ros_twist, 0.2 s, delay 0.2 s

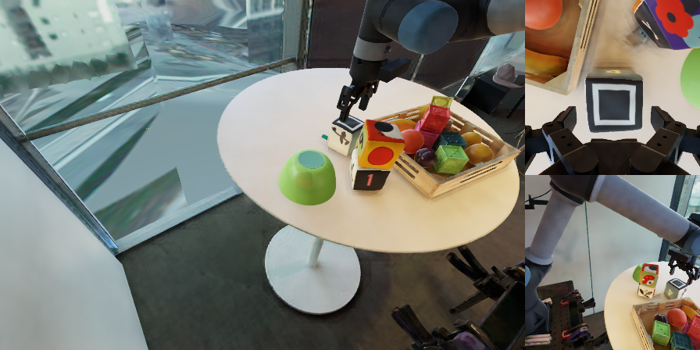R 690 -92 114, 0 0 -100, -14 99 0, 85. Camera 320 451 501, 58 -38 -72, -55 -84 0

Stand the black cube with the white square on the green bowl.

twist: {linear: {x: -0.001, y: 0.001, z: -0.058}, angular: {x: 0.00, y: 0.00, z: 0.00}}
gripper: {position: 0.085}
